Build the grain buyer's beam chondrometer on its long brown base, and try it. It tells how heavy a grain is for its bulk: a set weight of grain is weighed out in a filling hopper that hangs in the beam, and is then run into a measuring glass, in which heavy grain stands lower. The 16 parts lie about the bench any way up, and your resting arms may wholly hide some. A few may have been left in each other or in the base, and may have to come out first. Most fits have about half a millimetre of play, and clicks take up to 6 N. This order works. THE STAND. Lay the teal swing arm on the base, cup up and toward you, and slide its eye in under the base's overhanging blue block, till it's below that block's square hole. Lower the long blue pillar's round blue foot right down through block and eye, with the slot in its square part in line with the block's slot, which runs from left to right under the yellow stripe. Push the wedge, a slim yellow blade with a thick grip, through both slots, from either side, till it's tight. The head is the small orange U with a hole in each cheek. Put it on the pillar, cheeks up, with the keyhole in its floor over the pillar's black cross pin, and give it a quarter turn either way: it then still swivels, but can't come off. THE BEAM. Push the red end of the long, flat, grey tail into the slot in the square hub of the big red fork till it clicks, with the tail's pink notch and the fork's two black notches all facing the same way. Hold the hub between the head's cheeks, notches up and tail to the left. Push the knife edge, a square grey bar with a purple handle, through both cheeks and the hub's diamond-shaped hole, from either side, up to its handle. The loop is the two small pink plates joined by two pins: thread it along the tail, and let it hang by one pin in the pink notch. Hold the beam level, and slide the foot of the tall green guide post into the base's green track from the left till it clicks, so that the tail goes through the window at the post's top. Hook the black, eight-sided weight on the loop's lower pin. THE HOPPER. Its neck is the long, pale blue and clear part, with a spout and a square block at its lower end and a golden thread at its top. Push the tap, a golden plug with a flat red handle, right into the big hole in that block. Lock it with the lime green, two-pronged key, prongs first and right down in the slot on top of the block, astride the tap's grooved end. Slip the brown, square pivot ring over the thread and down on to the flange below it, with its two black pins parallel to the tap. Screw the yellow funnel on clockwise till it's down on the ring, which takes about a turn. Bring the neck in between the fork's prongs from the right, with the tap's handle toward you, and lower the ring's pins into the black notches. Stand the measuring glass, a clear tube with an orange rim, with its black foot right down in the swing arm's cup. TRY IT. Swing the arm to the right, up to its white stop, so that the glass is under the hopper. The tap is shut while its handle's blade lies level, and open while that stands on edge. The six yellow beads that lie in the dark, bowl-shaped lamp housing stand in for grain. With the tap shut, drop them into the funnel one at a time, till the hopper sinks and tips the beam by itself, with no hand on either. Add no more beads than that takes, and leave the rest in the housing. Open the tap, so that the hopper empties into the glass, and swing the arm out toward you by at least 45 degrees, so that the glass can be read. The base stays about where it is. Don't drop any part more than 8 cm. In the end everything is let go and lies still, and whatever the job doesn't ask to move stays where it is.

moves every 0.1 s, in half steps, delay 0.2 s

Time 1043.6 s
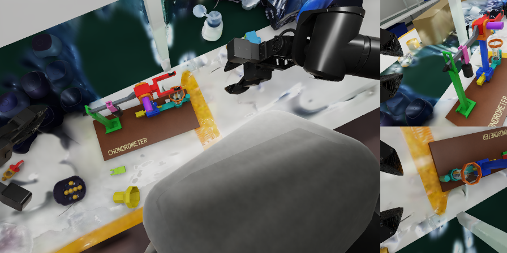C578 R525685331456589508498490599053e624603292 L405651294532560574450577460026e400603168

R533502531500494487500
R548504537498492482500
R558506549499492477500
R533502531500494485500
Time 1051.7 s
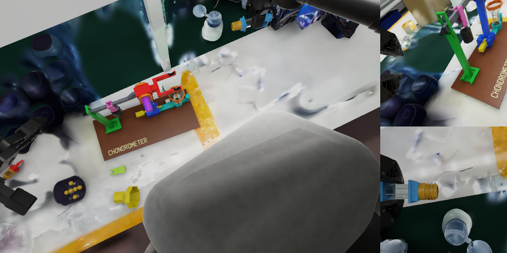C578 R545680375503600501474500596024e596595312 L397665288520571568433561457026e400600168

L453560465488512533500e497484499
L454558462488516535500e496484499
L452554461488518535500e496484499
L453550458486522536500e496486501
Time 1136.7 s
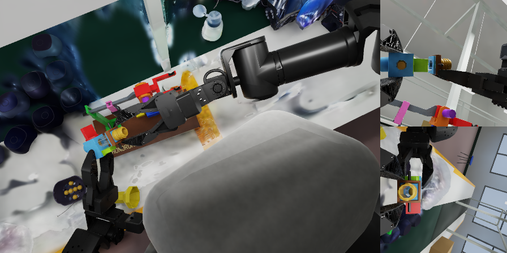C578 R453648279410525463456468584037e592602312 L439653271504449586530582548036e444634151

R500500500500498500514
R500500500500498500512
R500500500500500500510
hold
hold
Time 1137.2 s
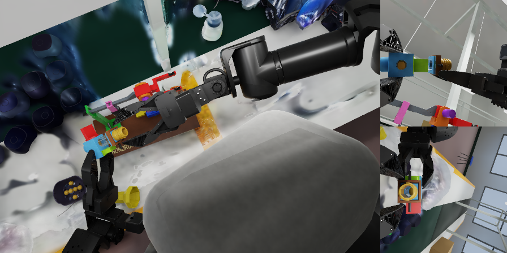C578 R453648279411525463456468584046e591602312 L439653271504449586530582548036e444634151

hold
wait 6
R526492510500500500540
R553484523500500500540
R540490521500500500535
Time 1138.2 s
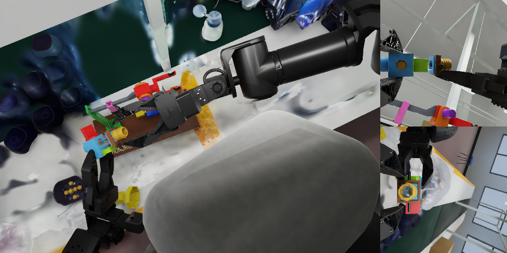C578 R453648279411525463456468584048e591602312 L439653271504449586530582548036e444634151

R529502505494504494517
R534508495488506489506
R531518486482510483500
R521528474476512478500
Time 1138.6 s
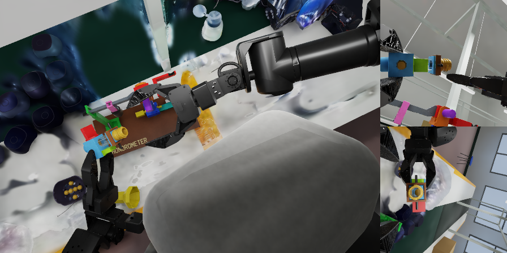C578 R462646281411526463456472586092e600599310 L439653271504449586530582548036e444634151

R518528465472512479500
R519530469472514478500
R519532469474514477500
R519530467474512479500
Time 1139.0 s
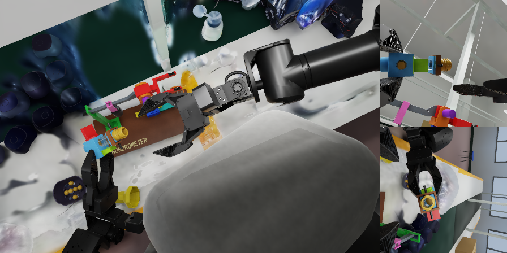C578 R466652277412533466462495592093e603598308 L439653271504449586530582548036e444634151

R519530467474512477500
R519532467474512477500
R517530467474512479500
R518532465472512478500
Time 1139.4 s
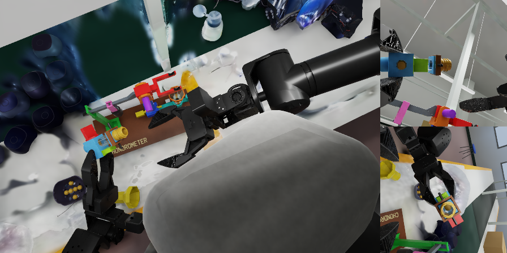C578 R470659271415542467473519594093e604599308 L439653271504449586530582548036e444634151

R518532465472512478500
R519532467474512477500
R519532467474512477500
R516530465474512477500
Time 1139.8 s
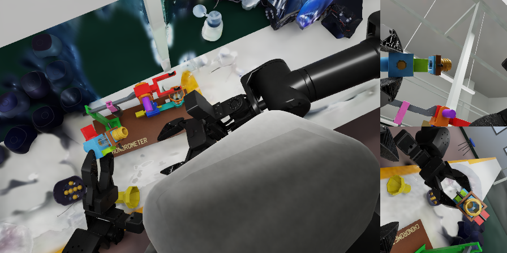C578 R474665265420549466487541590093e603600308 L439653271504449586530582548036e444634151

R518532465474512477500
R518532465474514477500
R508542466477512480500
R497548465480508483500
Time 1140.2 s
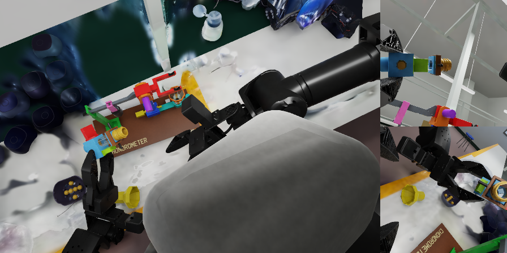C578 R477671258425555464504559581093e601603308 L439653271504449586530582548036e444634151

R483554468486506488500
R469556470492504494500
R473550475494502496500
R471550476
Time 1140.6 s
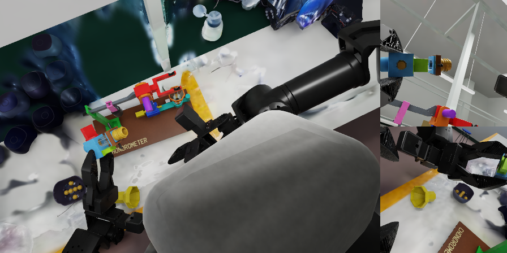C578 R475681252428558461515567573093e595609308 L439653271504449586530582548036e444634151

R464552478e458548486
R467552475e461546483
R474538483
R477528486
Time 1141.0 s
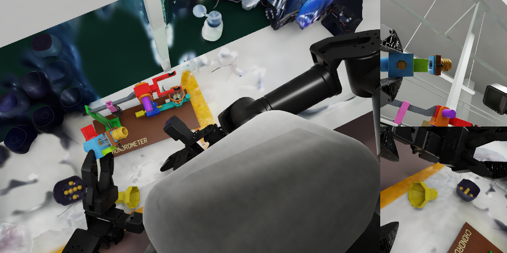C578 R468691247429558460516568571093e587617307 L439653271504449586530582548036e444634151

R479524488
R481520487
R484516490
R489514493
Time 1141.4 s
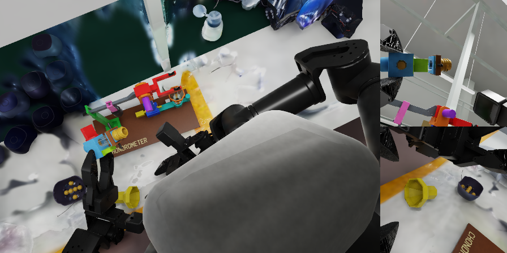C578 R463696245429558460516568571093e581622305 L439653271504449586530582548036e444634151

R492512494
R492510494
R492510494
R492510494
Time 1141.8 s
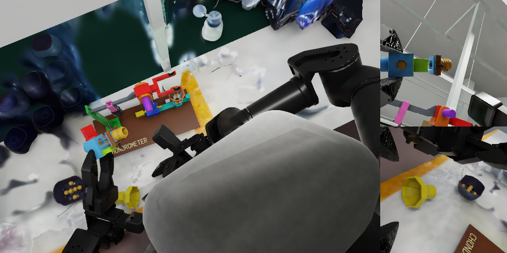C578 R461699244429558460516568571093e578624304 L439653271504449586530582548036e444634151

R494508494
R496506495
R497504497
hold
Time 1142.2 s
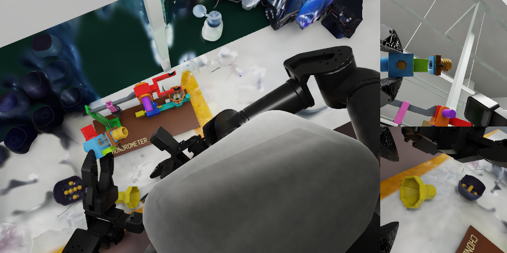C578 R460700243429558460516568571093e576625303 L439653271504449586530582548036e444634151

hold
hold
L453492498498490501490e496494495
L352466491498470501490e490484488
L279440472501454502490e488476483
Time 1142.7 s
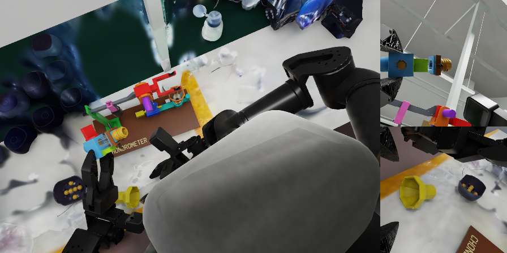C578 R459700242429558460516568571093e576625303 L438653271503449586530582548036e444633151

L314440465501462504490e489478485
L418470480501484504490e495488491
L484492495
hold
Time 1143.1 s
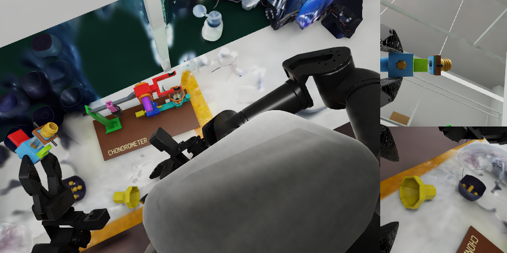C578 R459700242429558460516568571093e576626303 L404644267482449584518582554036e442630149

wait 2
R485514492
R470526484
R476522483
R481518487
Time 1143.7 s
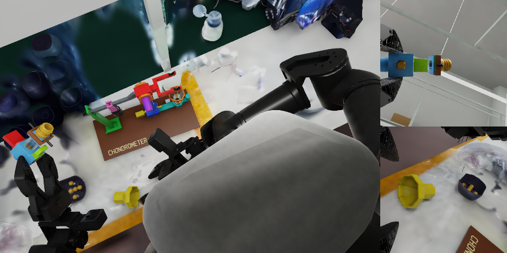C578 R457702242429559461516568571093e574627302 L403643267482448584517582554036e442630149

R482518491
R482514489
R489508493
R490506495
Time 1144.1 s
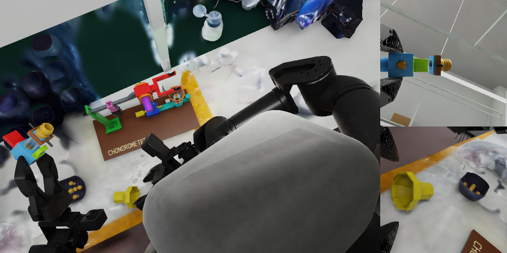C578 R453706239429559461516568571093e569630300 L403643267482448584517582554036e442630149

R490508495
R491506492
R492506494
R492506494
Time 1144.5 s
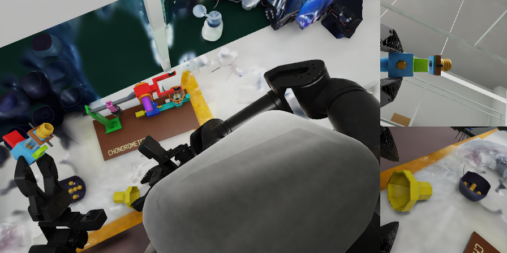C578 R451708238429559461517568571093e566631299 L403643267482448584517582554036e442630149

R492506494
R494504496e503512489
R497502499e505510490
hold
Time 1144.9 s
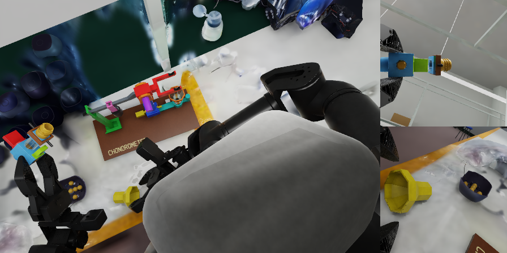C578 R449709237429559461517568571093e565632298 L403643267482448584517582554036e442630149

hold
hold
R501500502500500500460
R500500500500500500460
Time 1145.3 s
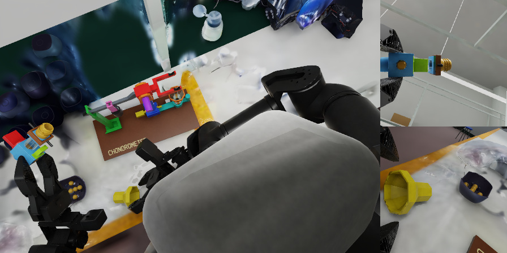C578 R449709237429558460516568571093e565633296 L403643267482448584517582554036e442630149

R500500500500500500460
R500500500500500500460
R500500500500500500460
R500500500500500500460
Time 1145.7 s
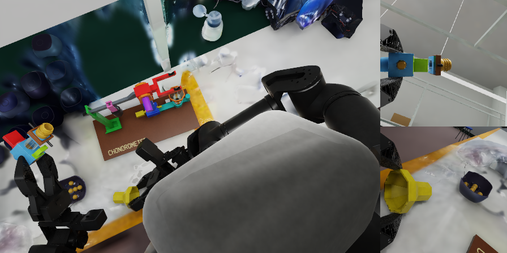C578 R449710237429558460516568571068e565633296 L403643267482448584517582554036e442630149

R500500500500500500460
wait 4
R500472500
R500444500
R499428504503498503490
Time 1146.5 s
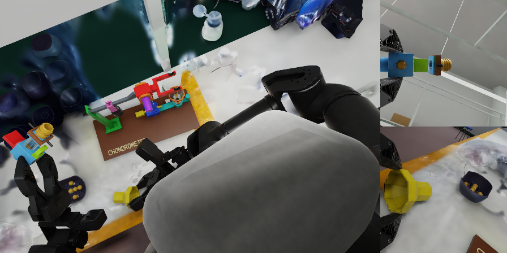C578 R449709237429559460517568571068e566633297 L403643267482448584517582554036e442630149

R505432509506496504490
R524448524514486510490
R540462540524478515490
R549472549528478516490
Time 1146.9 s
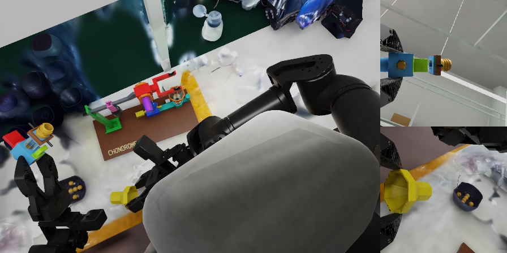C578 R451697238429558460513566574068e569628301 L403643267482448584517582554036e442630149

R549468543526478515490
R549468543526478515490
R548468546528476516490
R547472542528476514490
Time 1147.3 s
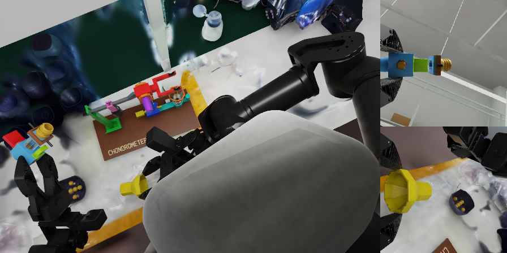C578 R459691246429558460495553585068e577619307 L403643267482448584517582554036e442630149

R544472538526478515490
R535474531526478517490
R529478526526478517490
R523478520526478517490
